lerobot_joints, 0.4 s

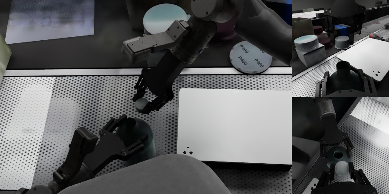R joints 73 41 -74 -78 32 15 76, 436 -60 230, -17 68 -71, 97 25 1, 30. L joints -4 31 31 -101 -26 2 -31, 421 -25 160, 46 -88 -9, -89 -46 -1, 63. Camera 4 -4 948, 52 -8 -85, -29 -95 -9
{"right_j1.pos": 72.6, "right_j2.pos": 41.2, "right_j3.pos": -73.8, "right_j4.pos": -78.3, "right_j5.pos": 32.0, "right_j6.pos": 14.6, "right_j7.pos": 76.2, "right_grip.pos": 42, "left_j1.pos": -3.9, "left_j2.pos": 30.5, "left_j3.pos": 30.7, "left_j4.pos": -100.5, "left_j5.pos": -25.7, "left_j6.pos": 2.4, "left_j7.pos": -30.6, "left_grip.pos": 88}

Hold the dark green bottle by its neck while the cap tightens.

{"right_j1.pos": 74.0, "right_j2.pos": 39.3, "right_j3.pos": -79.8, "right_j4.pos": -81.4, "right_j5.pos": 35.4, "right_j6.pos": 16.2, "right_j7.pos": 69.4, "right_grip.pos": 0, "left_j1.pos": -3.9, "left_j2.pos": 30.5, "left_j3.pos": 30.7, "left_j4.pos": -100.5, "left_j5.pos": -25.7, "left_j6.pos": 2.4, "left_j7.pos": -30.6, "left_grip.pos": 32}
